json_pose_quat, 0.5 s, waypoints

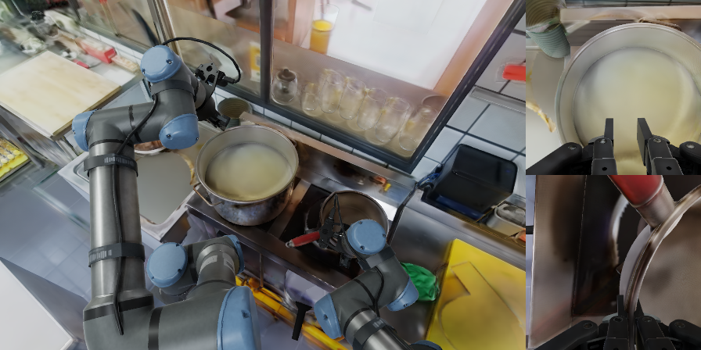R 348 -105 136, 31 5 -95, 93 17 32, 5. L 369 371 414, 45 0 -89, 0 -100 0, 22. Camera -88 -62 1006, 50 31 -81, 53 -85 0
{"right": {"position": [0.348, -0.105, 0.136], "rotation": [0.103, 0.634, 0.757, 0.122], "gripper": 0.005}, "left": {"position": [0.369, 0.371, 0.414], "rotation": [0.002, 0.973, 0.003, 0.232], "gripper": 0.022}}

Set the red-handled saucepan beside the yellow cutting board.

{"right": {"position": [0.348, -0.310, 0.133], "rotation": [0.109, 0.668, 0.726, 0.119], "gripper": 0.000}}
